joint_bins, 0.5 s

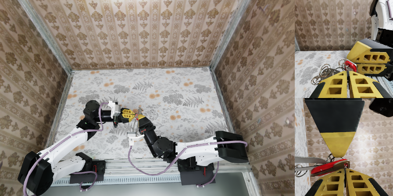R joints 81 72 28 58 57 -100, 177 -8 287, 90 42 13, -10 -8 99, 1. L joints -33 62 33 27 60 3, 188 30 282, 0 -100 -2, -100 0 0, 2. Camera -148 -39 973, 53 -1 -85, -3 -100 -1

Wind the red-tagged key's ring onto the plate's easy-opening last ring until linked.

96 113 106 137 51 140 0 96 96 115 112 51 125 0
